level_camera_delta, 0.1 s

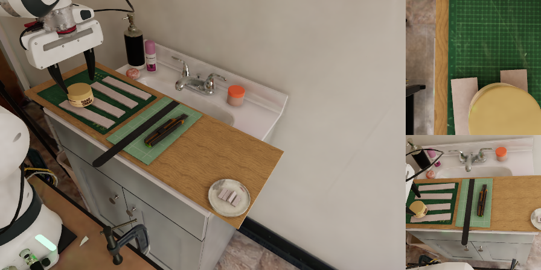R -327 436 644, 0 100 0, 55 0 84, 82. Camera 533, 5 70 72, 100 -7 0

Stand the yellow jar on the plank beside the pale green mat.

R502500498499500501501
